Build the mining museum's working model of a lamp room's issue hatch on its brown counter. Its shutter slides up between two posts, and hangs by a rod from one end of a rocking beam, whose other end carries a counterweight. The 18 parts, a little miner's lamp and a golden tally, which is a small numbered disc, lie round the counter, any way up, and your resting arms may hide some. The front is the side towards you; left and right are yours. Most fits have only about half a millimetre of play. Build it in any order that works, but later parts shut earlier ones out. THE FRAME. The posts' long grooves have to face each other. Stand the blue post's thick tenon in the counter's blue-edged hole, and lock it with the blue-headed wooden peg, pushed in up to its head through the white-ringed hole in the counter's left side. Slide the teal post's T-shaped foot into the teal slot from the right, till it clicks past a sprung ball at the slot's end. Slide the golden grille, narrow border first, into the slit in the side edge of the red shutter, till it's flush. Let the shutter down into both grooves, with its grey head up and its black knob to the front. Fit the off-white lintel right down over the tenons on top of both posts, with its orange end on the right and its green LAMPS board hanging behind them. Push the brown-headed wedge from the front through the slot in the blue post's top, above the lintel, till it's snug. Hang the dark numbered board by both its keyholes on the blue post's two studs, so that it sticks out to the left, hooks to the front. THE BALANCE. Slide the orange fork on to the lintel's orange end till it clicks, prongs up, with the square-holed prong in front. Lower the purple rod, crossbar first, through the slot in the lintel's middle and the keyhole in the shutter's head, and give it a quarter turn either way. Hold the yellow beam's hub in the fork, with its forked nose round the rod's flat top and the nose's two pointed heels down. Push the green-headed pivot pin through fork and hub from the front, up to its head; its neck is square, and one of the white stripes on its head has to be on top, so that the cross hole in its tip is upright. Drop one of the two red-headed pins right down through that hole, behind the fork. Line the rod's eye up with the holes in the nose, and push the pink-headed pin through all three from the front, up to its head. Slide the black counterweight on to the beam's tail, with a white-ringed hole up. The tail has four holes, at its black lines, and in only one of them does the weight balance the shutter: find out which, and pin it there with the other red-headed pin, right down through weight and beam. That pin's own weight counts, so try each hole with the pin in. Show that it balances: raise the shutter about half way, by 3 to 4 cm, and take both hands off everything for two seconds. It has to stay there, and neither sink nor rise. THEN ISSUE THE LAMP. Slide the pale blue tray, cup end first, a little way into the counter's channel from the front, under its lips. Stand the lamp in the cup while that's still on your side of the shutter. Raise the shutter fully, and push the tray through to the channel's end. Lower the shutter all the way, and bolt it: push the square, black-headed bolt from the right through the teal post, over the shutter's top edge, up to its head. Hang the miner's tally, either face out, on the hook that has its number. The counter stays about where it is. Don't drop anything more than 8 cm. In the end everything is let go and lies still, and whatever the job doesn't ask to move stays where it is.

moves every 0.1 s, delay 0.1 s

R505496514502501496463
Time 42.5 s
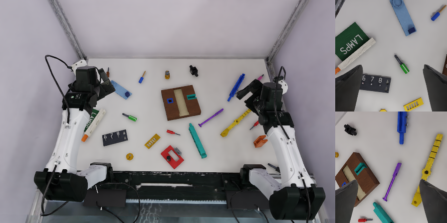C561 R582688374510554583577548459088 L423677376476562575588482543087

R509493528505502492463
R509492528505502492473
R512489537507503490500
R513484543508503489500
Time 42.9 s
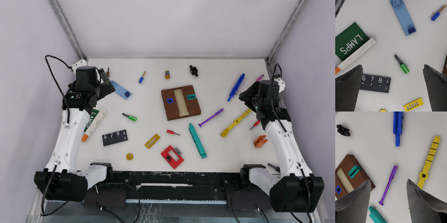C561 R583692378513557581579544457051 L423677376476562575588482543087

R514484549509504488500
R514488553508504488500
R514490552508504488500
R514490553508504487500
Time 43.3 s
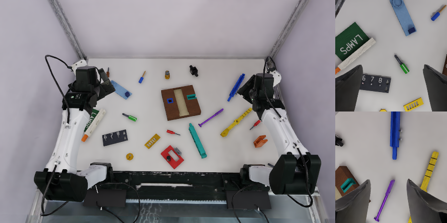C561 R586696390519557580582536455051 L423677376476562575588482543087

R514492553508504487500
R513495552508504487500
R513497551508504487500
R513500550508504487500
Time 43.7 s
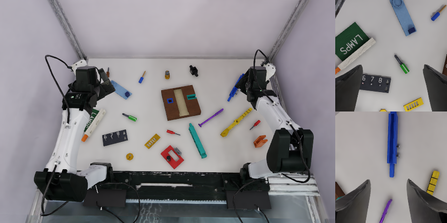C561 R589703404526556579584526453051 L423678376476562575588482543087

R513502549508504488500
R512502547508505488500
R512505545507505488500
R511507544507504488500
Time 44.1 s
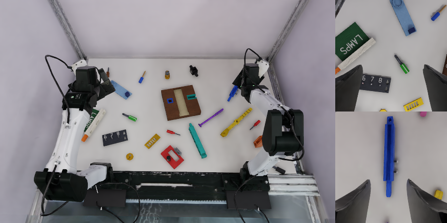C561 R591712415533554577586517451051 L423678376476562575588482543087

R511510542506504488500
R510512538505504489500
R508510533505504490500
R507505528505504492500
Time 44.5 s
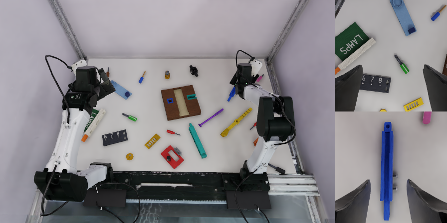C561 R593723423538554575586509450051 L423678376476562575588482543087

R506500525506503493500
R506495522506503494500
R505493520506503495500
R504494517506503495500
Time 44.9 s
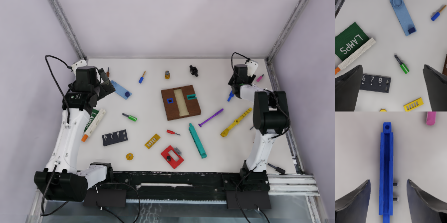C561 R594728426541553574586505449051 L423678376476562575588482543087

R503494516505503496500
R503494515505502496500
R503494514504502497500
R504493514505502497500
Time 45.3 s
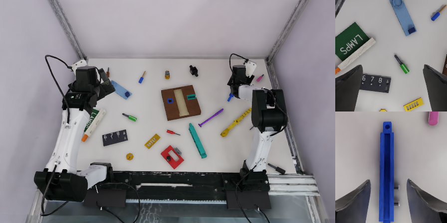C561 R594731427542553574586503449051 L423678376476562575588482543087

R504493514505502497500
R504492514505502497500
R504489513505503497500
R504487512505503497500
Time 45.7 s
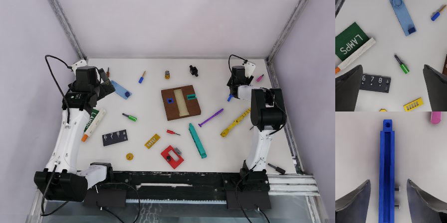C561 R594733428542553574586502449051 L423678376476562575588482543087

R504485512505503497500
R503486511505502497500
R503487511505502498500
R502489509504502498500
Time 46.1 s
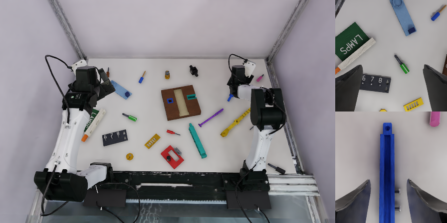C561 R595732429544551574586502448051 L423678376476562575588482543087

R501493506503501499500
R501497502
R500500500
hold
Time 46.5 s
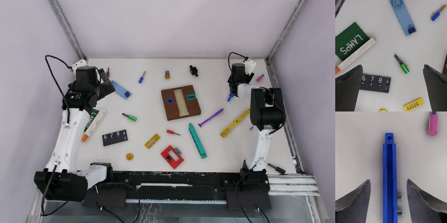C561 R595729431545548575585503447051 L423678376476562575588482543087

R500502499
R500502499
R500502499
R500502499
R500502499
R500502499
R500502499
R500502499
R500502499
R500502499
R500502499
R500502499
hold
R499502499
R503508505
R507513510501500500500
R508513510
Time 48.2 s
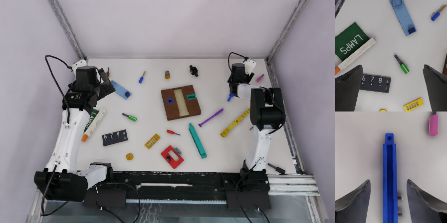C561 R595731431545548575585502448051 L423678376476562575588482543087

R508509512
R509500515503500500500
R509496517504500500500
R508497516504500500500
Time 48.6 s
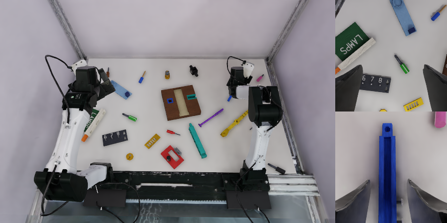C561 R596738432545550574585500448051 L423678376476562575588482543087

R507497512504500500500
R506497511503500500500
R506496511503500501500
R507496512503500501500
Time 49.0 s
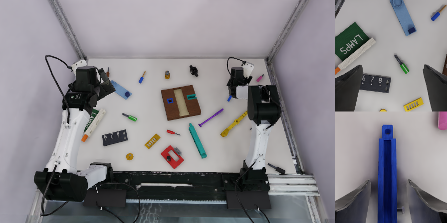C561 R597741434545551574586500448051 L423678376476562575588482543087

R507496512503501501500
R507495510503501500500
R505493509503501500500
R505493507
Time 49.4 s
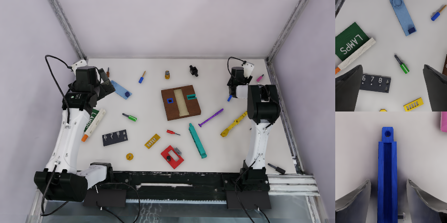C561 R598742435544550574586501448051 L423678376476562575588482543087

R505493506
R505493506
R505493506
R504493506
R503494504
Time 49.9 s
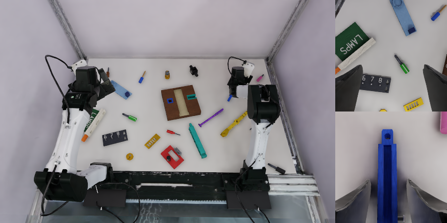C561 R599741436545550574585501448051 L423678376476562575588482543087

R501496502
hold
hold
R499500500500500500460
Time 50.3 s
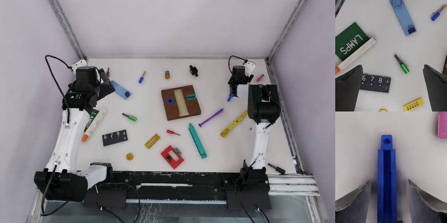C561 R599740437545549575585502447051 L423678376476562575588482543087

R499501499499500500460
R499501499499500500461
R499501499499500500478
R499501499499500500477
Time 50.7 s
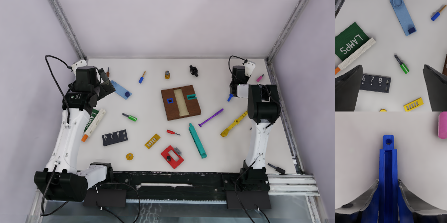C561 R599740437545549575585502448024 L423678376476562575588482543087

R499501499499500500477
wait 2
R498499495497500501490 L505498514503504501460
R496497491494500503490 L510496529506509501460
R496497490494500503490 L512495532507510502468
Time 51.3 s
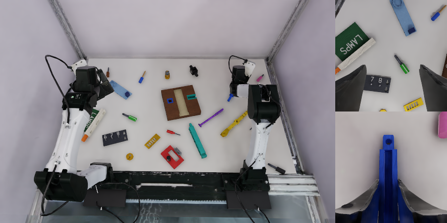C561 R599740436545550574585501447024 L423678377476562575589482543062

R487490493494499507490 L515499539506512502494
R479483495495498511490 L517501542506513503500
R472477497496497513490 L519503546506515504500
R465476500497497516490 L521505549507516504500
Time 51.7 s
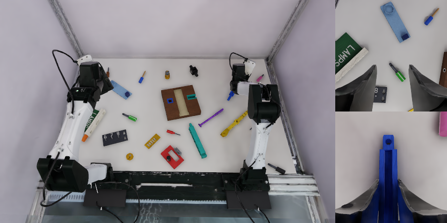C561 R598740436543555572585502447024 L426681387482560577592482536044

R458476504498497519490 L523504549508517504500
R453475507499497520490 L524502549509517504500
R451476506499498521490 L525503549509517504500
R453479502497499521490 L525504549510517504500
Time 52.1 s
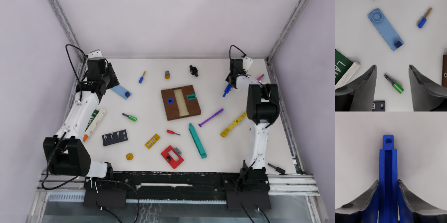C561 R588736439532563571585513450024 L430688399490560579596484525044

R454484499495499521490 L525502549511517504500
R455486496494500520490 L526502548512517504500
R455490494493501520490 L527502548512518504500
R455494492491501520490 L528502547512518504500
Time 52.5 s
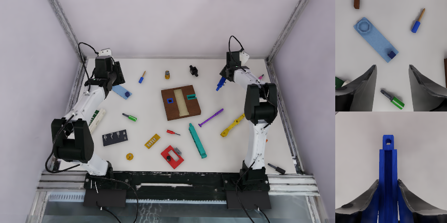C561 R575728441518569570582528450024 L436698412499559581599487511044

R454498489490501520490 L529503546513518505500
R455499486489502520490 L529503545514518505500
R456499484488502519490 L530503544514518504500
R457497483488503519490 L530505542514518504500
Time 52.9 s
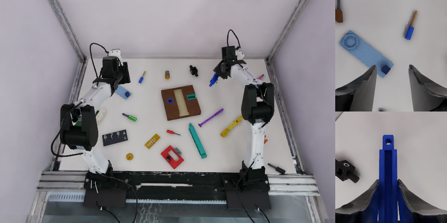C561 R564725440508575566577537448024 L441707420507557582599489499044

R457496483488503519490 L530507541514517504500
R458496481487503518490 L530508539514517504500
R459497479486504518490 L530511535513517504500
R459497478486504518490 L529513532512516504500
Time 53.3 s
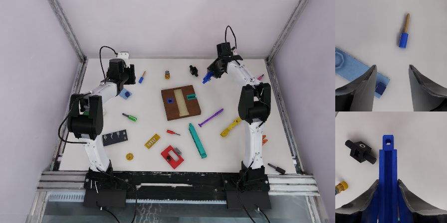C561 R552721438495581559569546443024 L447719429517554582599493485044

R460498477485504517490 L527513529512515504500
R458497474483505518490 L525512525510513503500
R455495472482506519490 L523510522509512502500
R463498474484505515490 L520500519509510501500
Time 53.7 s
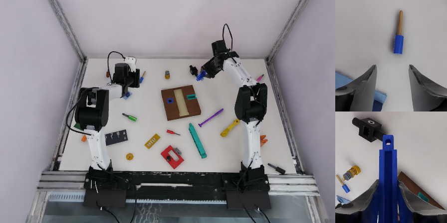C561 R541719434485585550559549436024 L451731433523554581597496476044

R462498471482506516490 L516490517509508501500
R461497470481506516490 L514482515509507500500
R469499474483506513490 L513480514509506500500
R466498471481506514490 L513481513508505500500
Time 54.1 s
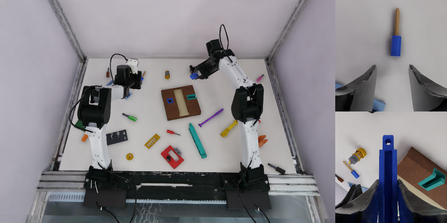C561 R532717429476588542551548428024 L452733434525553581596496473044

R463498468479507515490 L512483511507505500500
R459497464476509516490 L511484511506505500500
R456498460473509516490 L511486510506504500500
R456497458471510515490 L507491506504503500500
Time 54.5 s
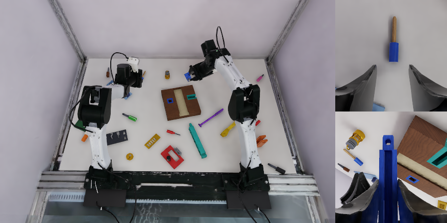C561 R523716423467590530541542419024 L454730436527550583595497470044

R458496458470510514490 L503499501
R462496458469511513490 L500503499
R466495459470511512490 L499504499
R475496466475509509490 L498503499
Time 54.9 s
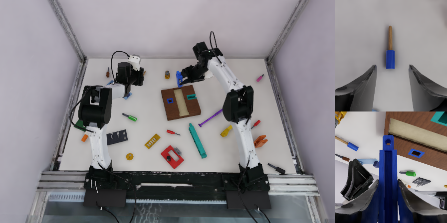C561 R511714414458590514530528409024 L456728437529547583595498468044

R476496473480507508490 L498502499
R477496479484506507490 L498501499
R477497482486505507490 L498501499
R481498484488503506490 L498501499
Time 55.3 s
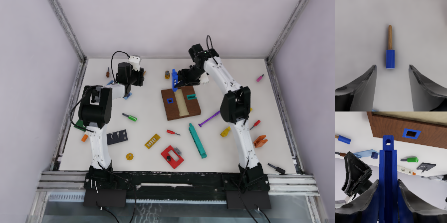C561 R504713409452588505522517404024 L456728437529547583595498468044

R487502484488502504490 L498501499
R492506485489502503490
R495508484489502502490
R496510483489501501490
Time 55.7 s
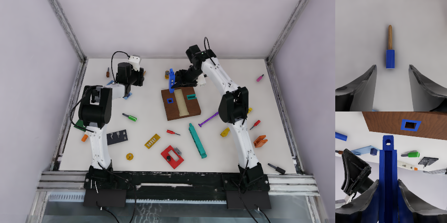C561 R502713408450587502520514403024 L456728437529547583595498468044

R495511483489501501490
R495509483490501501490
R495510483490500501490
R495509484491500501490
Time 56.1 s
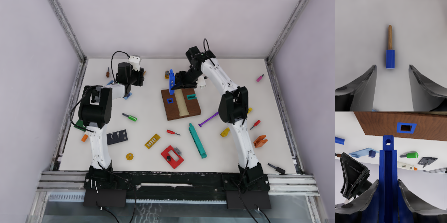C561 R502716406451587499519509402024 L456728437529547583595498468044

R495504486493500502490
R495504487493500502490
R495503487493500502490
R495500488494500502490
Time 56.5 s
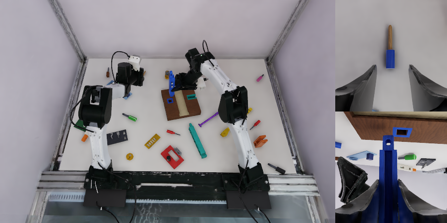C561 R502717406451587498519508402024 L456728437529547583595498468044

R495500489494500502490
R497499491496500501490
R499497495
R501498497
